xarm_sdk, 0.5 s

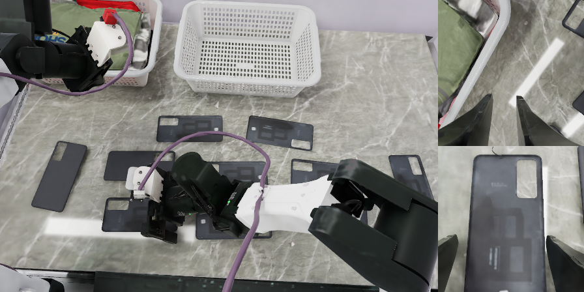R 195 157 30, -2 90 -44, 100 2 0, 86. L 433 252 189, 57 -40 -72, -79 -50 -35, 24. Camera 9 12 702, 46 0 -89, 1 -100 0
right.set_servo_cartesian([194.7, 157.4, 30.4, -179.4, -63.7, 90.6])
right.set_gripper_position(848)
left.set_servo_cartesian([432.7, 251.8, 189.0, -154.0, -36.9, -74.2])
left.set_gripper_position(241)

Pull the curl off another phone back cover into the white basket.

right.set_servo_cartesian([202.2, 163.2, 35.1, -182.1, -65.6, 91.8])
right.set_gripper_position(850)
left.set_servo_cartesian([267.6, 279.7, 128.0, -158.7, -35.8, -96.2])
left.set_gripper_position(239)
